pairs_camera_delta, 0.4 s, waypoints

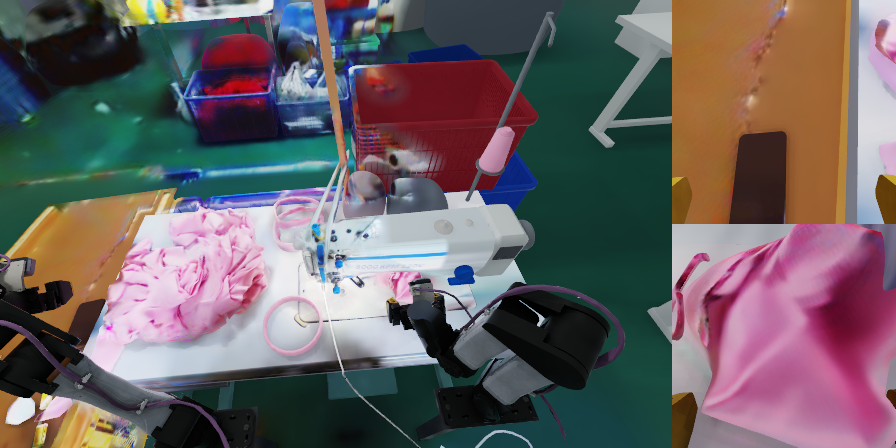R 206 206 850, -10 -35 93, 99 -13 6, 92. L -734 170 784, -10 -9 99, 98 -16 9, 89. Camera 907, -3 -62 -78

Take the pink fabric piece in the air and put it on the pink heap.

R: position x=+0 y=-2 z=+1 rotation rx=+0.7 ry=+0.2 rz=+0.2 grip=-3 | L: position x=+0 y=+4 z=+5 rotation rx=+0.2 ry=+0.9 rz=-0.3 grip=+1
